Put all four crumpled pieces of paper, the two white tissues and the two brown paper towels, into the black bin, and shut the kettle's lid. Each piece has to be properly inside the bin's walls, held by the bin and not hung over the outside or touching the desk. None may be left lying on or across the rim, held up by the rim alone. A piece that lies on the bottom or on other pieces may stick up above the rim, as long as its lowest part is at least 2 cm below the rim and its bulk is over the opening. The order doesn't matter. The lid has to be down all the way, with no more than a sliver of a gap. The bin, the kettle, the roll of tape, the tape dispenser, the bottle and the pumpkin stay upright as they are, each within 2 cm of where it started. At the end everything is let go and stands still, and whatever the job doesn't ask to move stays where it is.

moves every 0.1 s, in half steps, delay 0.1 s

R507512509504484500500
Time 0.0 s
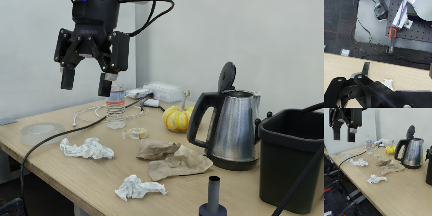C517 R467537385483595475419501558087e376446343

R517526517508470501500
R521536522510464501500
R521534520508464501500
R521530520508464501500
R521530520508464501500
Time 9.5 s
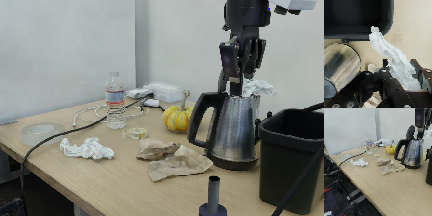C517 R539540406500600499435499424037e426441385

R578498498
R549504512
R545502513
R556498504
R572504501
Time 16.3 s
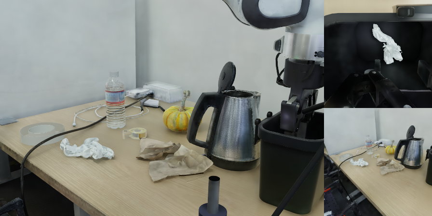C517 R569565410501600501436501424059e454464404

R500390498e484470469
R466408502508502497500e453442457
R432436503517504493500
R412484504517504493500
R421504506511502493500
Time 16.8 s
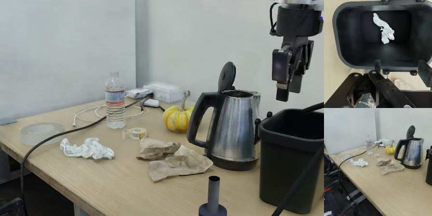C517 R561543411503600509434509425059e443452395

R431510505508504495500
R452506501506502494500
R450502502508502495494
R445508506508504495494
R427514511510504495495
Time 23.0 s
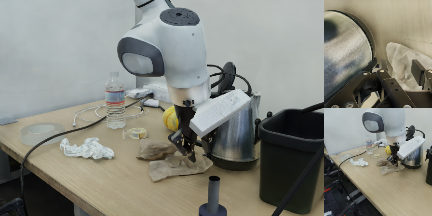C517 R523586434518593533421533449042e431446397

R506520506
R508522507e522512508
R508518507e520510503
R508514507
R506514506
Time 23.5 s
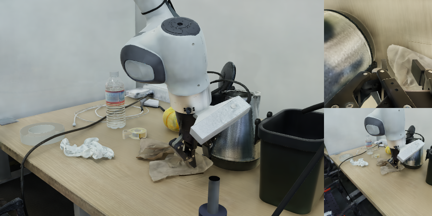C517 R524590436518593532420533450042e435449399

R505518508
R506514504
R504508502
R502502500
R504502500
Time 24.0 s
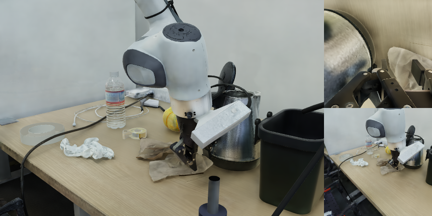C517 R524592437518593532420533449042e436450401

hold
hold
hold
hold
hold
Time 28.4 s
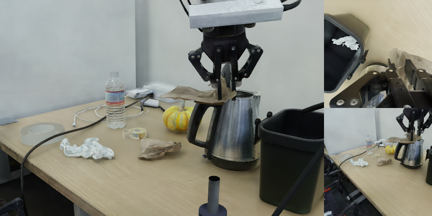C517 R532542404511599510401510508022e415437371

R550494500498518506490
R576500497495522508490
R552502500496514506490
R544496501498514506490
R550492504498520506490
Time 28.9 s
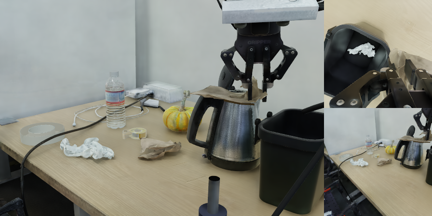C517 R545542403507600505403506523022e428441379

R570496503495520508490
R552504506496512506490
R538496505500510504490
R530490500500512502490
R534494502498512504490
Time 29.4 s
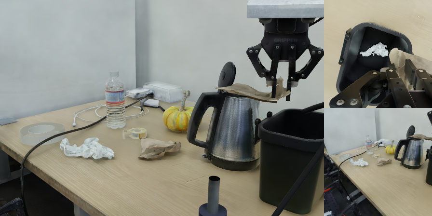C517 R557541403503600502407502536022e439446385

R529502508498510504490
R524498506500506502490
R518494499500506502490
R514496499
R516500503500504502490
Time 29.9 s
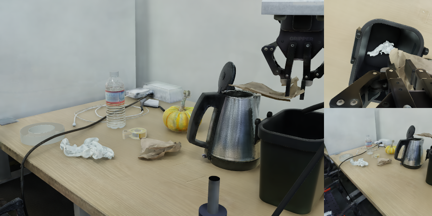C517 R564541404501600501409501542022e445450388

R516500503500506500490
R516496501500506502490
R510496503
R504496502
hold
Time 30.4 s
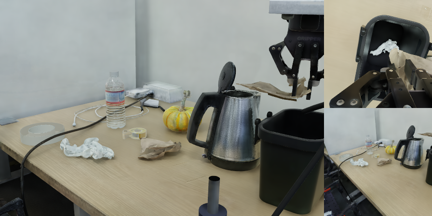C517 R567541404500600500411499545022e449453389

hold
hold
R498528500
R498558498500502498490
R500562498
R502558502
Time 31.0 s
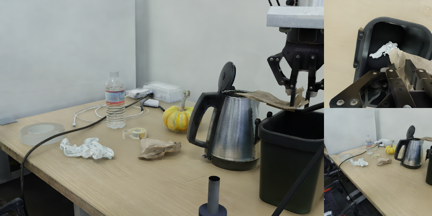C517 R566548404500600500411500546022e450454390

R500548504
R500554500
R502538500
R504522502
R502518502
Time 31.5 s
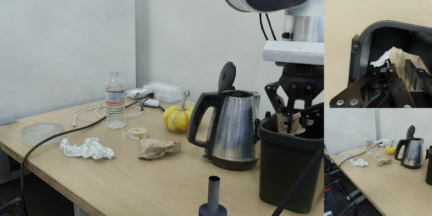C517 R566560404500600500411500546022e452456392

R500526500
R502526502
R502518502
R502514502
R502518500
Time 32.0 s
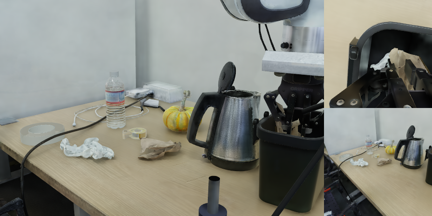C517 R566565404500600500411500546022e453458392

R500518500
R500516502
R502508502
R502502502
hold
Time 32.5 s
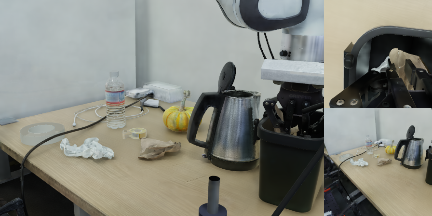C517 R566568404500600500411500546022e454458393

hold
R502498500500500500514
R502496500500500500514
R502496500500500500514
R500498500500500500508
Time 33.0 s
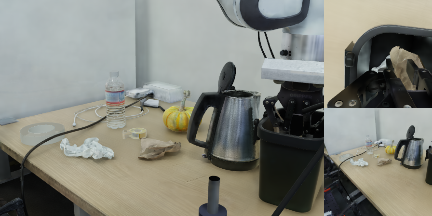C517 R566568404500600500411500546031e454458393

hold
hold
hold
hold
hold
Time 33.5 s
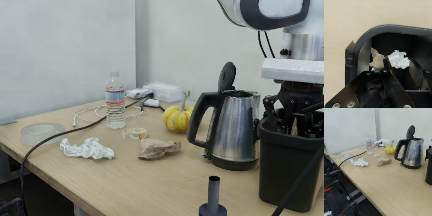C517 R567567404500600500411500546035e454458393

R500454500
R498410500
R492378501500506500500
R488386503498510502500
R467440516498516502505
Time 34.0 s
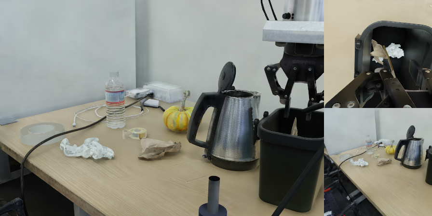C517 R566549404501600501412500548035e448453390

R448476528498522502505
R434496531498522500505
R436496527498522498505
R438496528500522498505
R436502529500522498500
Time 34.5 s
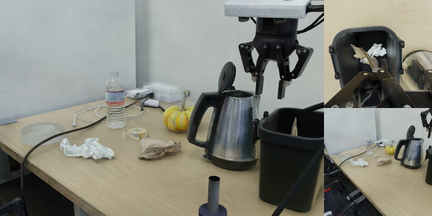C517 R552542411500600500423499564043e438446388

R461502517498512498500
R461500517498512498500
R452500521500520500500
R431502533500522500500
R458498521498512498500
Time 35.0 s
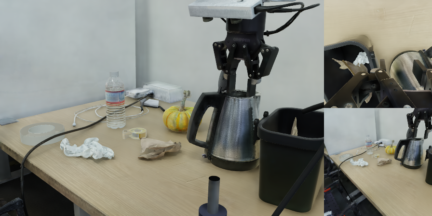C517 R539543418500600500435499576046e429442384

R463502515498512498508
R454504523500520498508
R431502535500522498506
R457498519500512498500
R463502513498514500504
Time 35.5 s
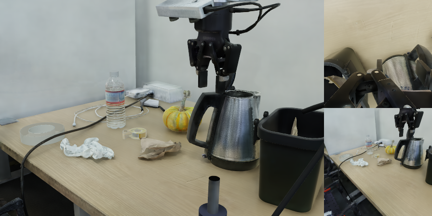C517 R525543425500600500447500585054e420439378

R454506523500520500500
R431504537500522498505
R456498521500512498500
R465502512498512498500
R456506523498520500500
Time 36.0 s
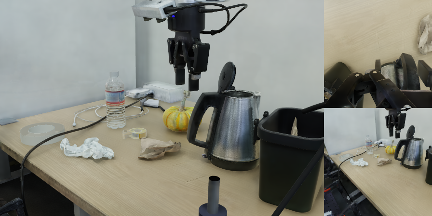C517 R514543430500600500460500592058e414437373

R431508537500522500500
R456502521500512498500
R465502514500512498508
R454506523500520498508
R431508537500522498506
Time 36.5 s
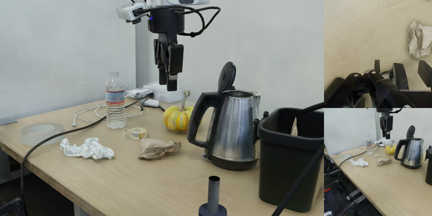C517 R502545436500600500475500597063e410437370

R458504521500512498500
R467506514500514500500
R456510523500520500500
R431512535500522500500
R456506523500512498500
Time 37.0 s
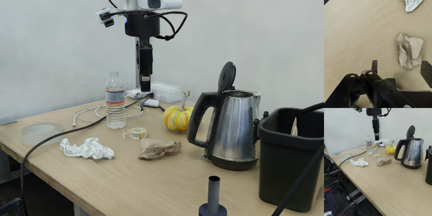C517 R488547443500600500491500600067e406437368

R465508516500512498508
R456514523500520500508
R431518537500522500507
R458508523502512498500
R467510518502514498500
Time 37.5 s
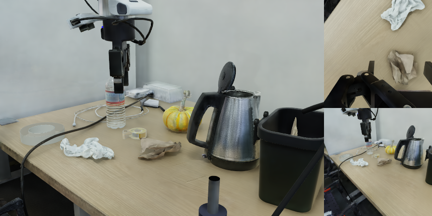C517 R475550449500600499506501600075e402437367

R456520521500520500500
R433528533500522500500
R460516523500512498500
R471522516500512500508
R465530519500520500508
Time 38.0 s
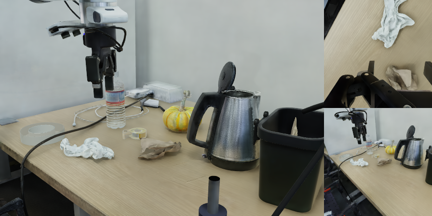C517 R464554454500600500520500598076e400437368

R448542528500520500507
R466530524502512498500
R487526511502512500500
R493528508500512500500
R487534507500510500500
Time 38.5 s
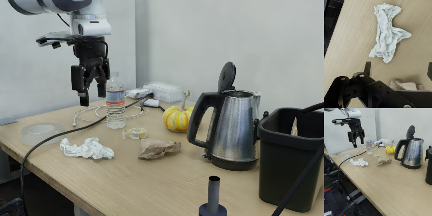C517 R456562458500600500534500594083e401436371

R491526509500508498500
R496518506500506498500
R496516506500504500500
R498516506500504500500
R498514504500506500500
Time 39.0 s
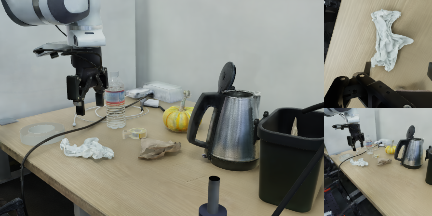C517 R453568459500600499539500592083e403437375

R496514504
R496514504502504498500
R498510504
R500504502
hold
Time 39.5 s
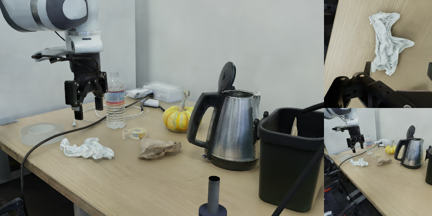C517 R452570460501600500542500591083e404437377

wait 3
R504530500500506500500
R506560496500514500500
R506560496500510500500
R506552498500506500500
R504540500
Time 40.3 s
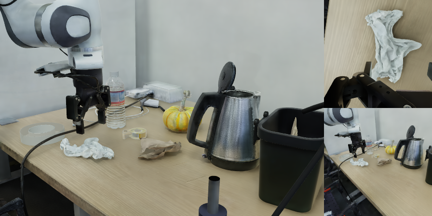C517 R453580459500600500548500587083e409438384

R502550500500504500500
R502534500
R502522500
R500518500
R500526500
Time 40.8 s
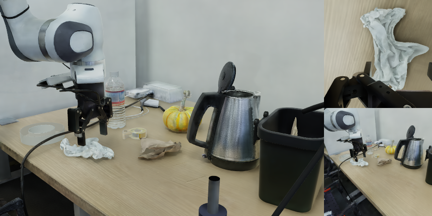C517 R454589459500600500550500586083e414439390

R502524500
R502516500
R502514500
R502516500
R502516500
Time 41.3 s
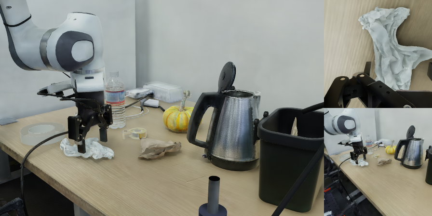C517 R454594459500600500550500586083e417441393

R502512502
R500506502
hold
hold
hold
